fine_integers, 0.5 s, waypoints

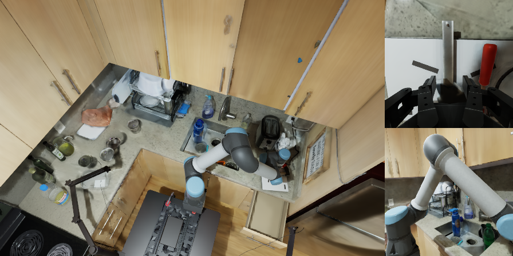R 370 -516 241, 0 0 -100, 98 22 0, 42. Camera -444 -110 1876, 52 15 -84, 28 -96 0
36975,-51630,24075,19602,24509,-8,4208

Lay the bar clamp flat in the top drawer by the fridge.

36872,-51544,20204,19575,24531,26,194
